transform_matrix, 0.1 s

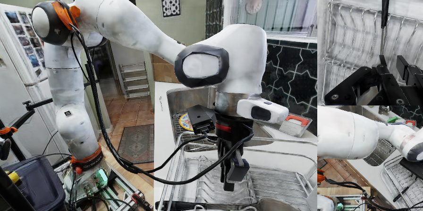R 145 -555 349, -29 -9 -95, 75 60 -28, 24. Camera -124 -642 697, 61 66 -44, 69 -72 -12
matrix: -0.595 0.748 -0.292 0.145 0.796 0.599 -0.087 -0.555 0.110 -0.284 -0.952 0.349; gripper: 0.024

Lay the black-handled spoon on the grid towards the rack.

matrix: -0.576 0.737 -0.354 0.134 0.810 0.573 -0.124 -0.561 0.111 -0.358 -0.927 0.319; gripper: 0.025
